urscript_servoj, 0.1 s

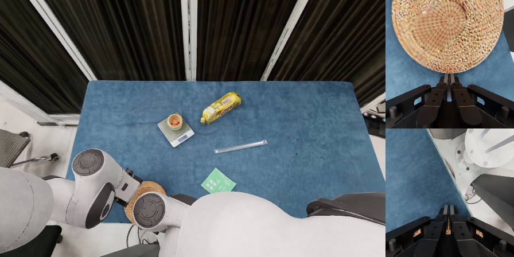R joints 30 11 21 -159 -22 168 147, 208 65 21, 1 0 -100, -88 48 -1, 1. L joints -3 3 -1 -171 9 171 61, 293 222 20, -5 3 -100, -88 47 5, 1. Camera 174 -29 843, 40 1 -92, 0 -100 -1
servoj([0.5282, 0.1907, 0.3714, -2.7691, -0.3825, 2.9388, 2.5606]) # right
rq_move(251) # right
servoj([-0.0596, 0.0469, -0.0098, -2.9903, 0.1531, 2.9902, 1.0587]) # left
rq_move(251) # left

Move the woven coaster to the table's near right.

servoj([0.5183, 0.2125, 0.3869, -2.7314, -0.3582, 2.9152, 2.5392]) # right
rq_move(255) # right
servoj([-0.0763, 0.0391, -0.0331, -2.9983, 0.1349, 2.9812, 1.0453]) # left
rq_move(255) # left
